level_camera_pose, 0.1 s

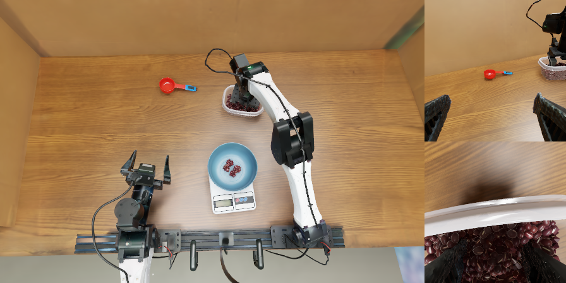R 120 865 475, 6 98 16, 95 -1 -30, 58. L -193 717 208, 12 7 99, 98 15 -13, 91. Camera 903, -1 94 34, 100 1 0
R530716369506598516595499470058 L452679302512507599598515487091

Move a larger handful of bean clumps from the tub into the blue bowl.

R532719367504599513599498485062
